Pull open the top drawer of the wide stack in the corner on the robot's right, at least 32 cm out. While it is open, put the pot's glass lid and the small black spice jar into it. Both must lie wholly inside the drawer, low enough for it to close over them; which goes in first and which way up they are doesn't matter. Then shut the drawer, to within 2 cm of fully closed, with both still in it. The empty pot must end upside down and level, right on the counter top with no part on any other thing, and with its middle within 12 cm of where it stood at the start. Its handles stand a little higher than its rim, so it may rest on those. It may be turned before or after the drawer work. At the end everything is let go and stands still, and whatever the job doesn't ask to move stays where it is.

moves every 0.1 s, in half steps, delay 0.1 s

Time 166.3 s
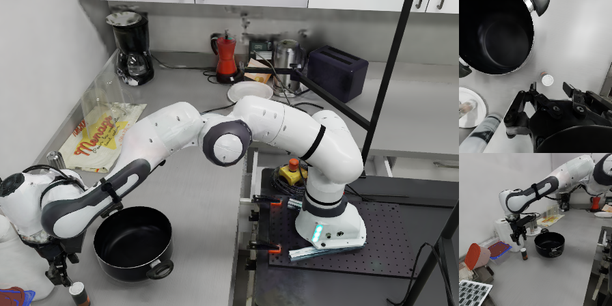C540 R398743406517599500508499400071e498657448

hold
R502502497
R501502496
hold
hold
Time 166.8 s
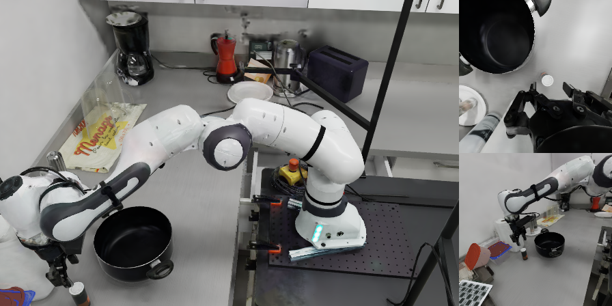C540 R398743406517599502510501400071e498658447

hold
hold
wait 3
R501522498
R499544494
R497566493
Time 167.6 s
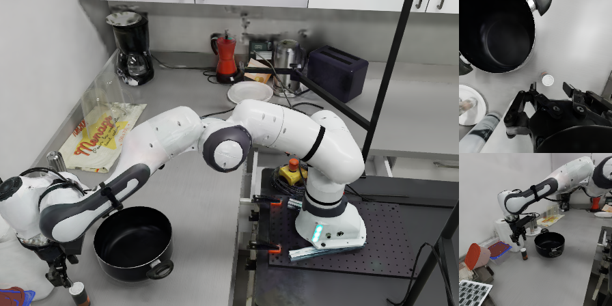C540 R398745406517598503510501400071e498660446

R494574491
R489562491
R485552490
R483540489498500506500
R482534491498500506500
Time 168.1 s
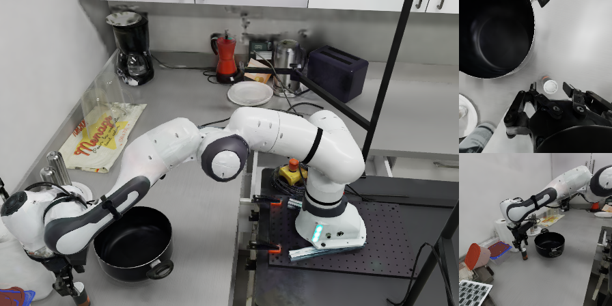C540 R400756406520598503510501400071e497666445

R482530491498500506500
R484526492498500506500
R484524492498500506500
R484524492498500506500
R484524492498500506500
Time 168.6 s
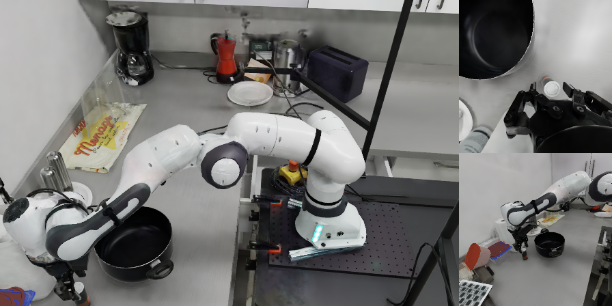C540 R399760406520598503510501400071e497670444

R486522493498502506500e499514497
R486516493498502506500e500508500
R486510493498500506500
R486506493498500506500
R486504493498500506500
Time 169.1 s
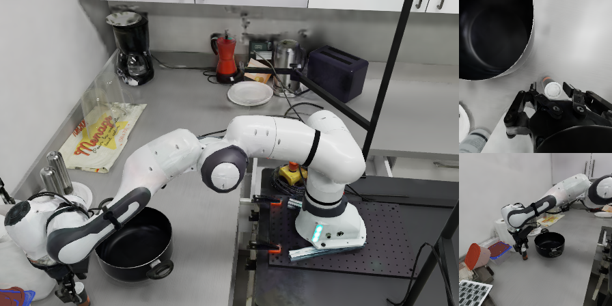C540 R399763406520598503510501400071e497673444

R487504494498500506500
R489506495
R494504498498500503460
R498504499499500502460
R502502501500500500460
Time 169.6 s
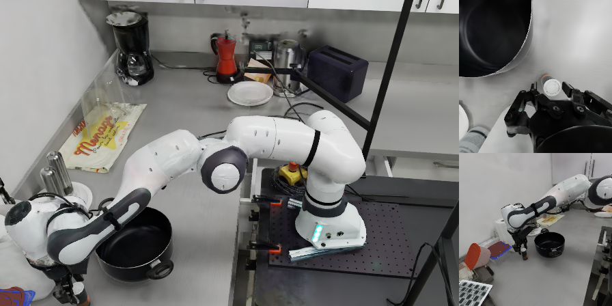C540 R397763405517599501510500400058e497673444

R503500502500500500460
R503500502501500498460
R505500503501500498460
R505500503501500498460e501492503
R505500503501500498460
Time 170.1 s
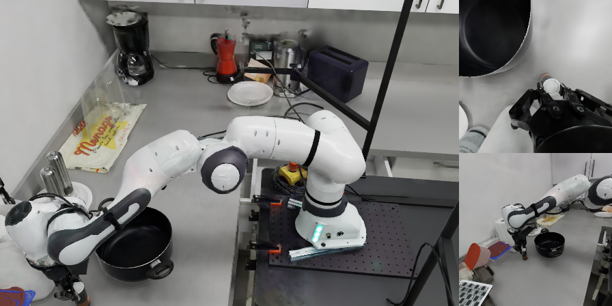C540 R397763405517599501510500400040e497673444

R505500503
R505500503
R505500503
R505500503
R505500503
R504500501
R504500501
R503500499
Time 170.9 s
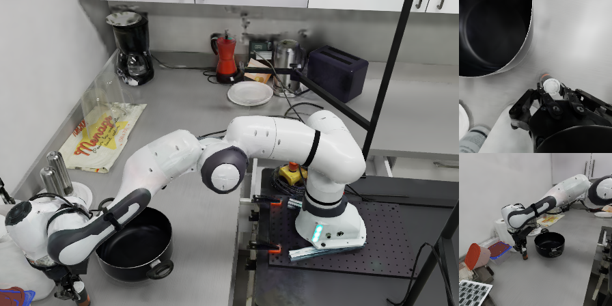C540 R397763405517599502510500400040e497673444

R503500499
R504500498e499494502
R504500498e499494502
hold
hold
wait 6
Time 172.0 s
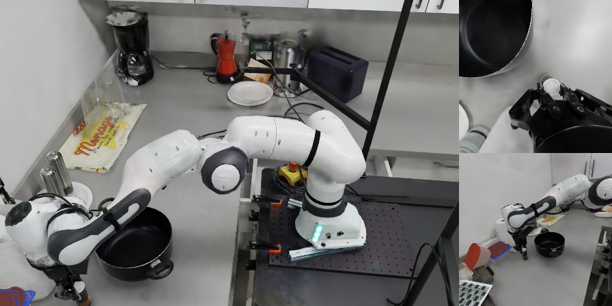C540 R398763405518598502510500400040e497671444

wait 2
R504470505
R508442510
R513396520
R515354529
R528334545
R545330556
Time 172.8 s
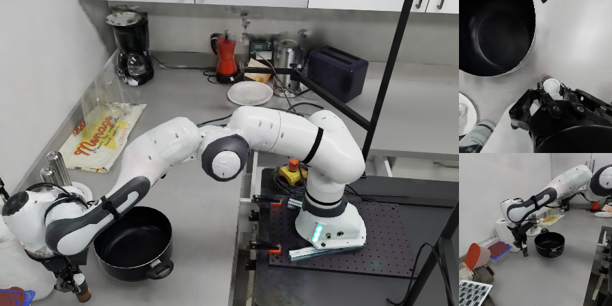C540 R399749408518598502511500401040e498659448

R561366567
R572402572
R575432571
R558456550
R555468548497498508490
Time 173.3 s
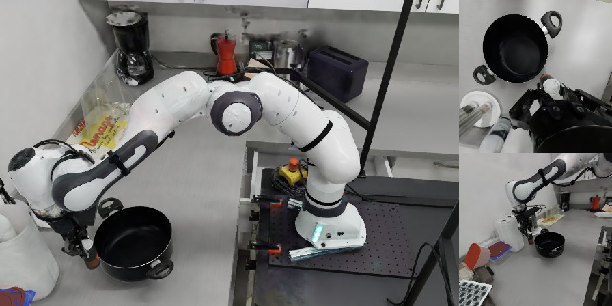C540 R409732422521598503509501400040e505635458

R555472548497498508490
R557472555496498509490
R545472544496498509490
R544468546498498511490
R546468547498498511490
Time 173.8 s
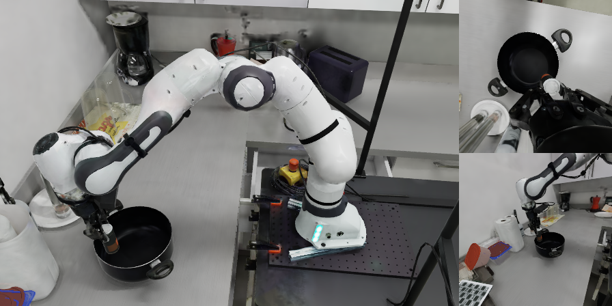C540 R420730433522597503507501400040e513623465

R550468552497496512490
R538470540497496512490
R539470543497498512490
R540470545498500513490
R545470551498500513490
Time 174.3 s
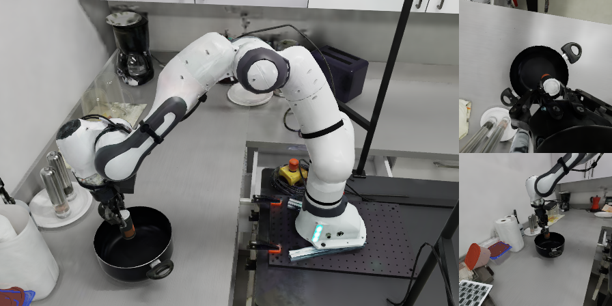C540 R430729445523597502506501400040e522614469

R533472541499498512490
R533472544501500513490
R533472544501500513490
R538474551501502513490
R527474542500500514490
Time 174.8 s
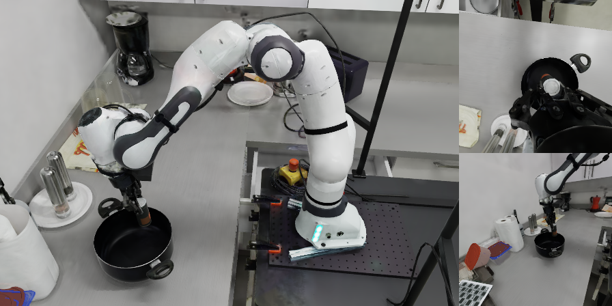C540 R440728456523597502502502400040e530607471

R528476548502502516490
R531476551504504515490
R536476558504504515490
R523476544504502515490
R524476547504502515490
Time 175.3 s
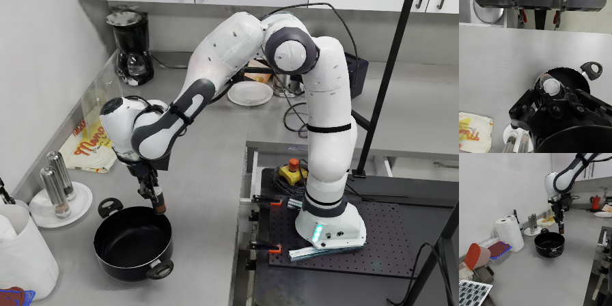C540 R451728468522597503497504400040e539602472

R527478549506504513490
R532480557506506513490
R520480547504504515490
R520480549504504515490
R522478553507504514490
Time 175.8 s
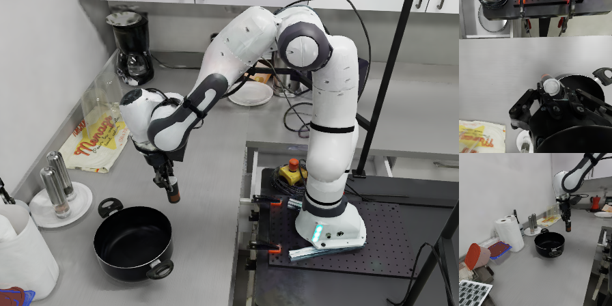C540 R460727479522598504489506401040e547598471

R530478560507506514490
R517478550507502514490
R518480553507502514490
R521480555507504514490
R527480564508504513490
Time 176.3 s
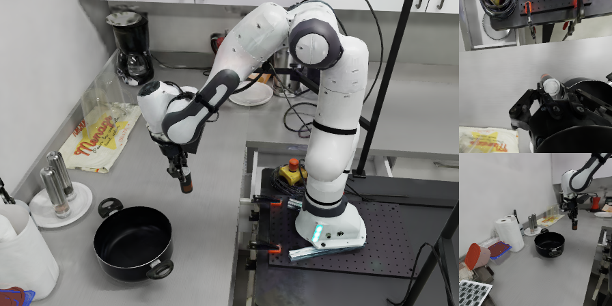C540 R470727490521598504482508402040e554596470

R517480554508502513490
R517480557508502513490
R517480562510502514490
R525480571511504512490
R514480562511500512490
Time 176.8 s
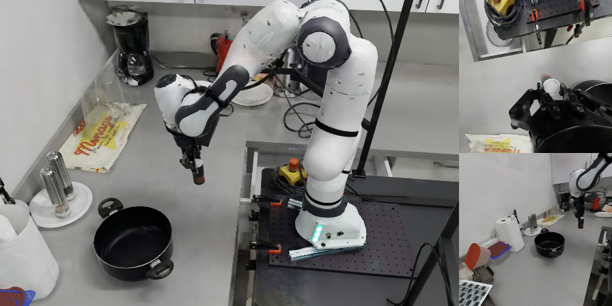C540 R480728501521598504473509404040e560594470

R516480566514500512490
R519480570514500512490
R525480579515502510490
R514480569514500512490
R516480573515500510490
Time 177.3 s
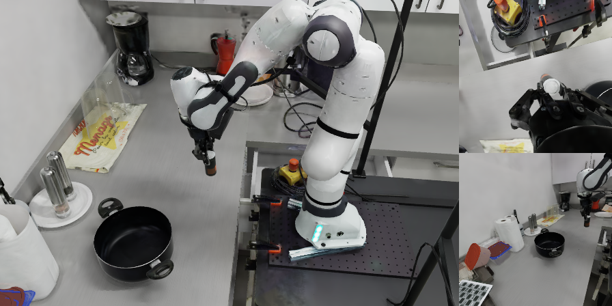C540 R490728512520598504466511407040e565594469

R520480575515500510490
R526480584515500510490
R515480572515498510490
R517480576515500510490
R519480580516500508490
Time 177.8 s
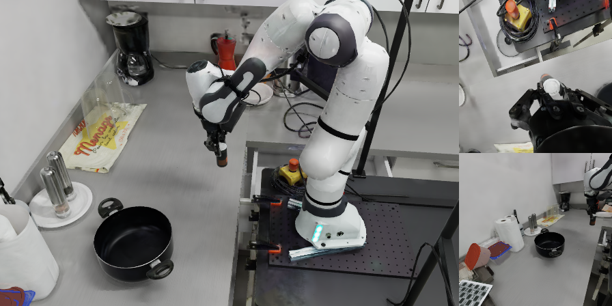C540 R499728523520598506459513410040e568593469

R526480587516502508490
R517480576516498508490
R517480579516500508490
R520478583516500508490
R526478591516502508490
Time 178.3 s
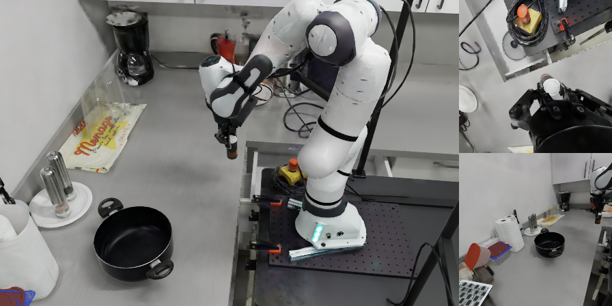C540 R508728534520598507453516413040e570593470

R516478580514498507490
R520478583516498505490
R520480585517500507490
R526480594517502507490
R517482583516500505490
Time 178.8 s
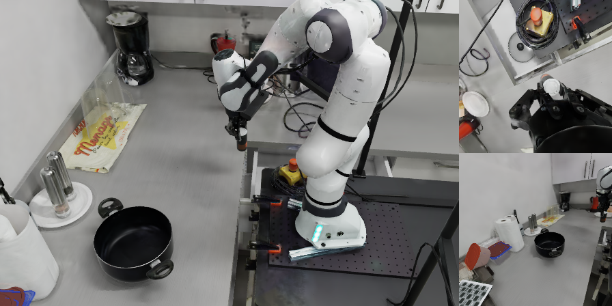C540 R518728546519598509446518418040e572593471

R520486585517498504490
R523492589515498503490
R529496598516500501490
R516496588513498502490
R516510588513494499490
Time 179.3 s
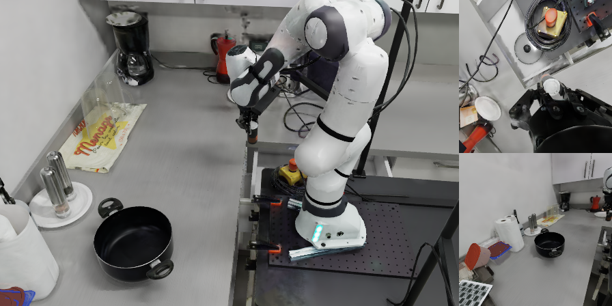C540 R529729556519598510440520422040e572593474

R516524588512492493490
R523538592511492491490
R511532581512492493490
R505544575508490491490
R502556566508486488490
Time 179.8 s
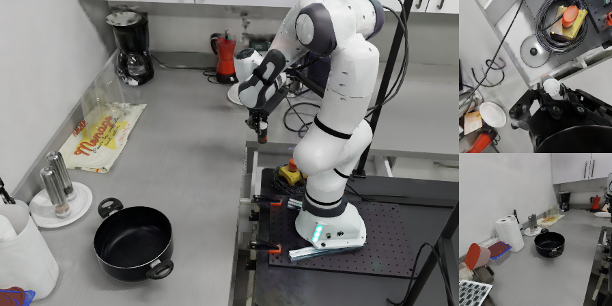C540 R538736563524597510441523422040e568595482

R502568562507486486490
R495558559508486488490
R492566555507486490490
R491572554507484490490
R492580552505482489490
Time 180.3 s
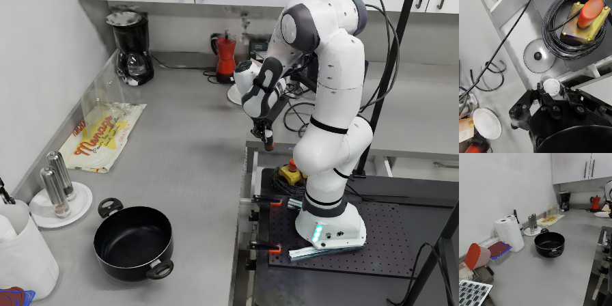C540 R544748565533594509447526419040e561599492

R486568551506484492490
R480574549501480496490
R476580547498476499490
R476590547496472499490
R476576544497474501490
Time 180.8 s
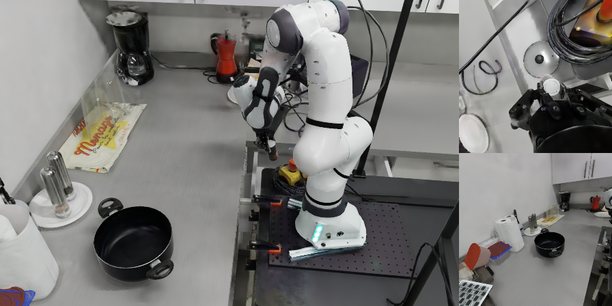C540 R548762565538592507454525415040e554606503

R473582544493472503490e454562566
R470588542491468506490
R466596540487466508490
R463582538489472509490
R460588536488472511490
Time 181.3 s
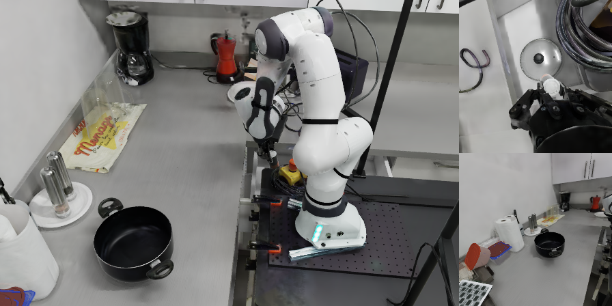C540 R550777566539592504466518408040e548616513

R455594532487470516490
R451598530486470517490
R447606525486470524490
R443606525488472528490
R445586526494476527490
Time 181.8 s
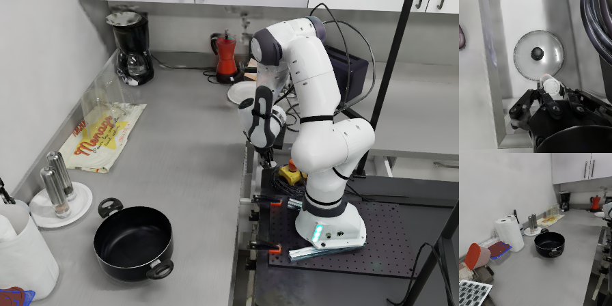C540 R550792566533594499478506403040e548627523

R445578526497480527490
R442566526498482525490
R439560524498482525490
R441550524499484523490
R445544526501486520490
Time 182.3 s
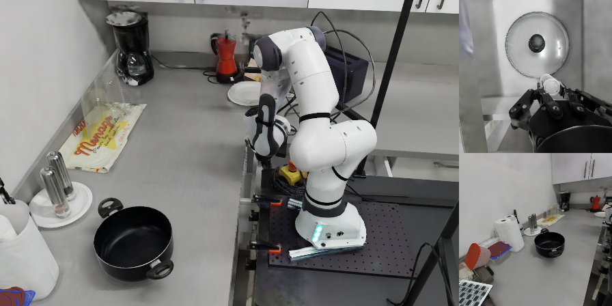C540 R549803565525597496484500401040e550636531

R447536525502488518490
R447532525504490515490
R446528524504490515490
R449528523503490514490
R450528525504490512490
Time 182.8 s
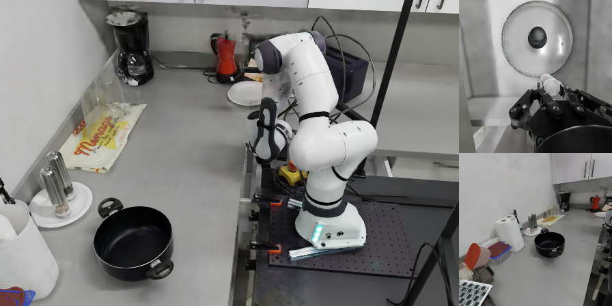C540 R548807566522597496486499401040e551639533

R451532523504492512490
R452530521504492512490
R455530521504492512490
R455530521504492512490
R455530521504492512490
R455530521504492512490
R455530521504492512490
R455530521504492512490
R455530521504492512490
R455516521504492512490
R455500521504492512490
R455492521504492512490
R455482521504492512490
R455482521504492512490
R455484518504492512490
R456486516502492511490
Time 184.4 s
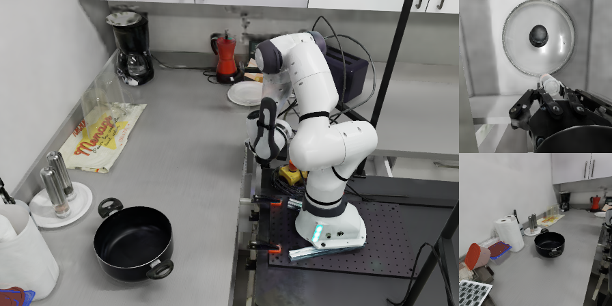C540 R548807567522598496486499401040e551639533

R455488513502492511490
R456488512502492511490
R458488513503492509490
R464490515504492508490
R477494513503494507490
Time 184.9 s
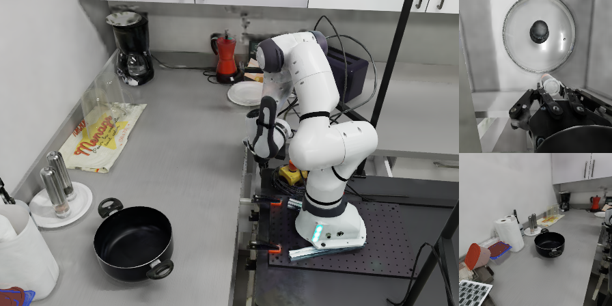C540 R544805567519598497488499401040e552639533

R487498508
R497502505
R501504503
R502506501
R498506499
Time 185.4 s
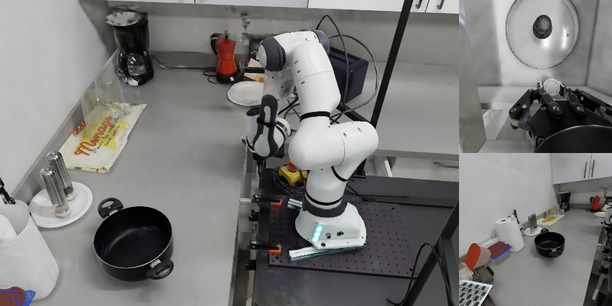C540 R542804569517599498489500401040e554638533

R498506499
R498506499
R498506499
R498506499
R500504500
R499504502
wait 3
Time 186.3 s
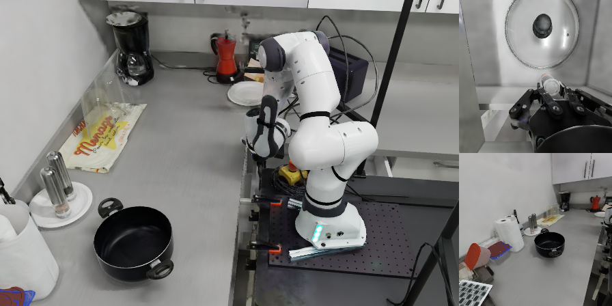C540 R542805569517599498489500401040e553639534

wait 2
R498508499
R498516499
R500516500
R502518501
R503520502
R502520504
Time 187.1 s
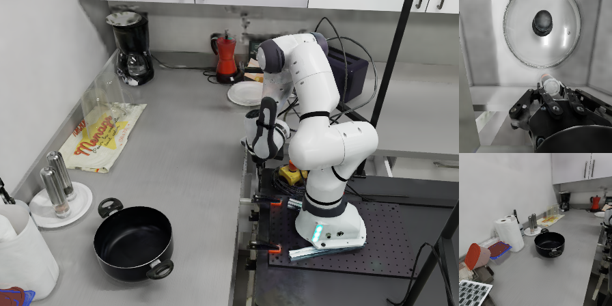C540 R542808568516599497490499401040e553641534

R502520504
R502520504
R504516505
R505510503
R505506503
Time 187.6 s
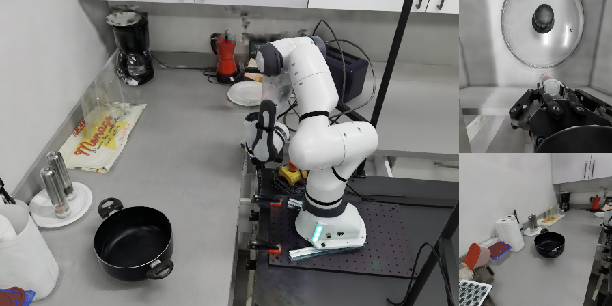C540 R541810568516599497491499400040e552643535

R505504503
R505504503
R505504503
R503504502
R504504501
R504504501
R503504499
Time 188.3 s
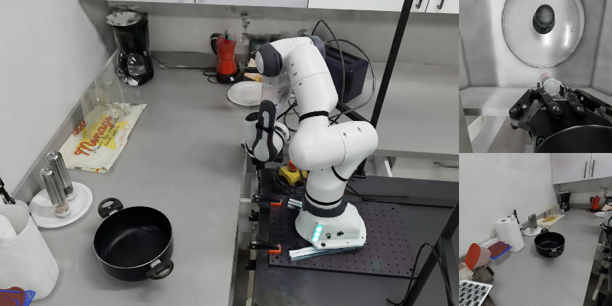C540 R541810569516599498490500401040e551644535

R503504499
R503504499
R503504499
R503504499500500500520
R503504499498500499520
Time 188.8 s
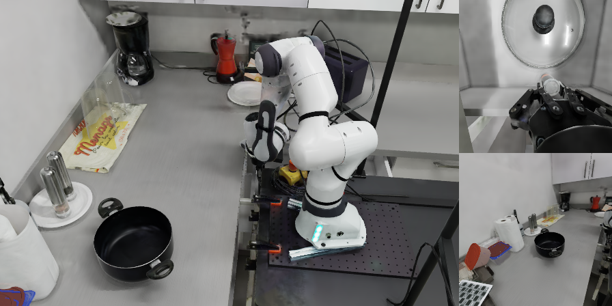C540 R542810569517599498489500401040e551644535

R503504499498500499520
R501502498500500500513
hold
R497492501
R496492502
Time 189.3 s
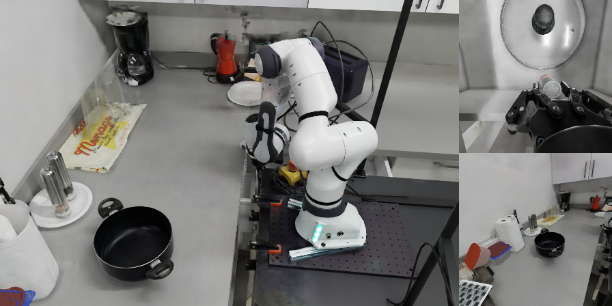C540 R542812569517599498489500401060e551645536

R497492501
R498492499
R498492499
R499492497
R499492497
R499466497
R499438497
R496398495499500497500
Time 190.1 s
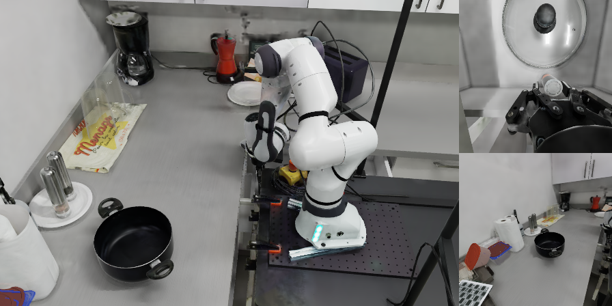C540 R541810570516599499489501401060e552641534

R494364491
R484344480495500489500
R478334468493500486500
R467350437492500490460
R459370410493498493460
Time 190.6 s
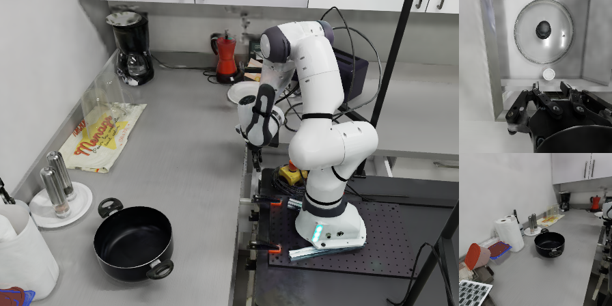C540 R535785570520598501489503401057e554625524

R466412391494498498460
R477446386493500500460
R483470388494502501463
R490484417496502502472
R490490421498502503481
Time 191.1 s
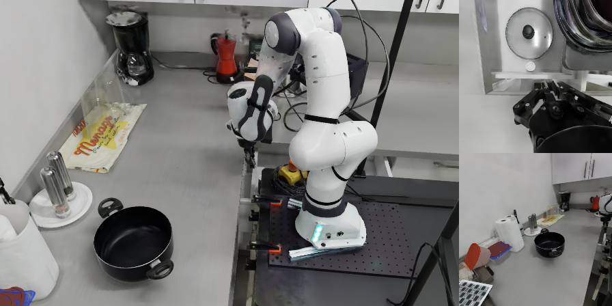C540 R528775551520598499490501400009e555612512

R491492420499502502491
R490494410
R493494431
R494492429
R497492428
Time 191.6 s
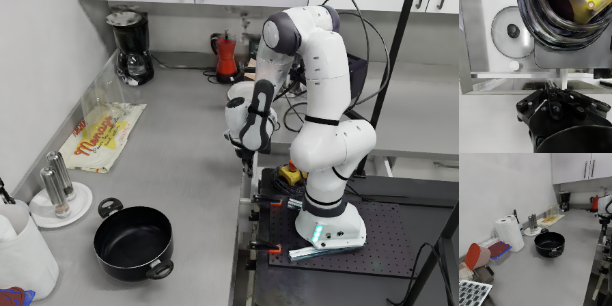C540 R526775536520598497490499401000e552609507

R496494418
R499494437
R498496434
R496500430
R494502422
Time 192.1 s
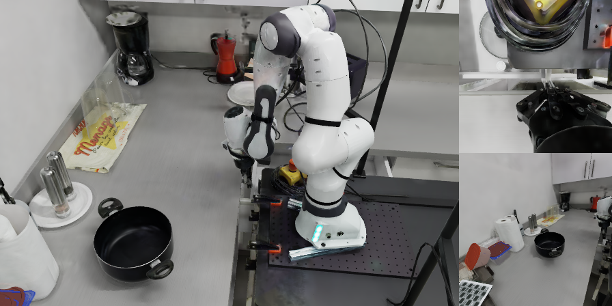C540 R525775522520598497490499401000e549608503

R495528432
R497546450
R499548473
R501560491
R498562506
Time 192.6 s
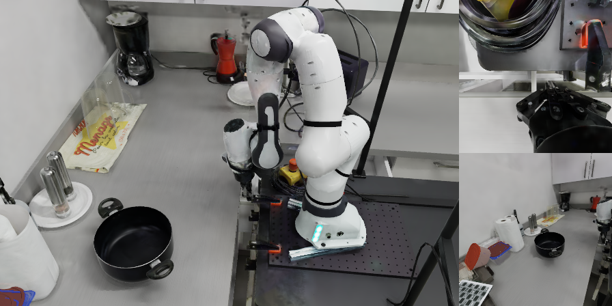C540 R524780510519598498489500401000e541611502

R496562517
R495558518
R495552516e441552514
R496540514e454542508
R494536513
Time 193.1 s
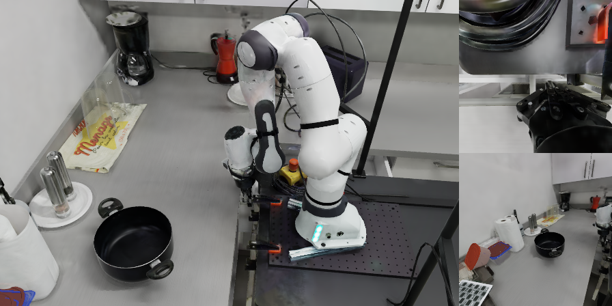C540 R525787510519598498489500401000e533617504

R494532513
R495532516
R496534514
R496534514
R497528512
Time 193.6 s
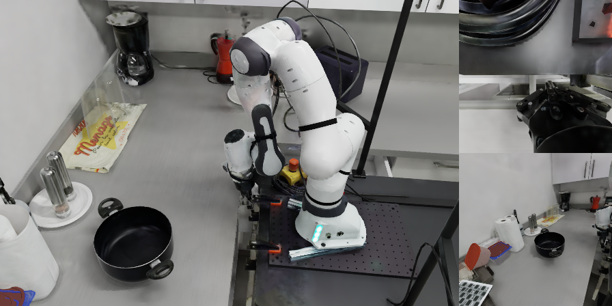C540 R525790511519598498489500401000e529621504

R497524512
R497518512
R497516512
R497514512
R497514512
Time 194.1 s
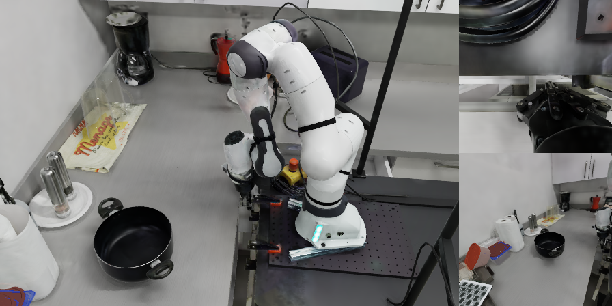C540 R524792511519598498489500401000e527623504

R498512511
R498510506
R499506502
hold
hold
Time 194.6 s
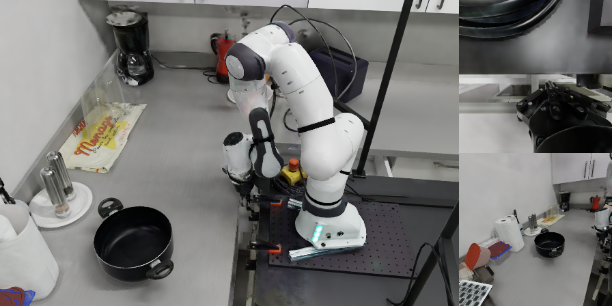C540 R524794512519598498490500401000e526624505

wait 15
R503498509
R505498518
R507498526
R508500534
R509502549
